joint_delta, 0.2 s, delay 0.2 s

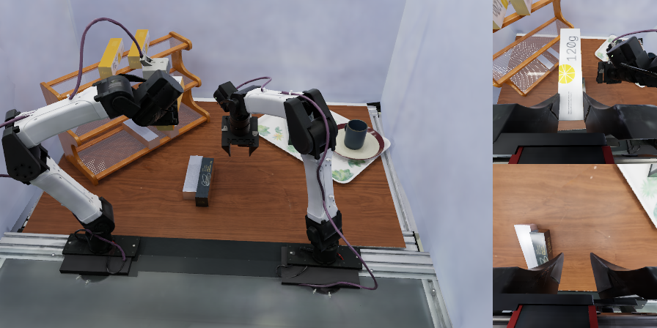R joints 42 106 84 -45 16 36, 325 -54 109, 45 4 -89, 5 -100 -1, 59. L joints -70 65 79 -62 -58 -47, 208 130 329, 91 -3 -41, -1 -100 6, 38. Camera -719 -123 1005, 74 3 -67, 5 -100 1

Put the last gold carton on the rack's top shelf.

R680530537391545729501 L799410613529768771462
